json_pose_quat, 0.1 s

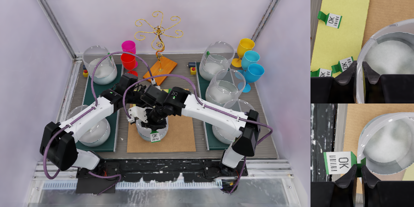R 139 34 196, -11 48 -87, 99 17 -3, 9. L 279 43 170, 25 -75 -61, -97 -19 -17, 8. Camera -169 8 955, 49 2 -87, -1 -100 -2
{"right": {"position": [0.139, 0.034, 0.196], "rotation": [0.204, -0.626, -0.736, -0.156], "gripper": 0.009}, "left": {"position": [0.279, 0.043, 0.170], "rotation": [0.219, 0.668, -0.598, 0.384], "gripper": 0.008}}

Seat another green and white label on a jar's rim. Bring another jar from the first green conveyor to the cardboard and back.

{"right": {"position": [0.139, 0.033, 0.193], "rotation": [0.202, -0.632, -0.734, -0.148], "gripper": 0.000}, "left": {"gripper": 0.000}}
